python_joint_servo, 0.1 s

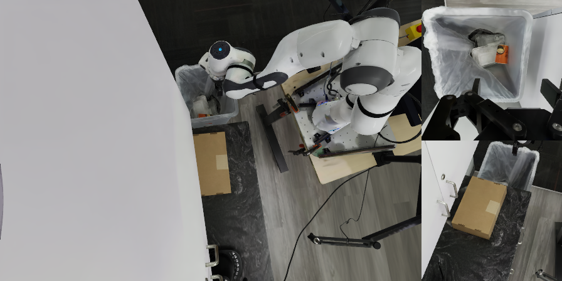R joints -40 25 4 -116 -1 141 -23, 483 -355 329, 0 0 -100, 22 98 0, 88. Camera 647 -19 1367, -3 -8 -100, -94 35 0
arm.servo_j([-0.697, 0.439, 0.066, -2.029, -0.013, 2.468, -0.409])
arm.gripper.move(0.088)

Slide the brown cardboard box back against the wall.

arm.servo_j([-0.697, 0.436, 0.067, -2.034, -0.012, 2.471, -0.409])
arm.gripper.move(0.087)
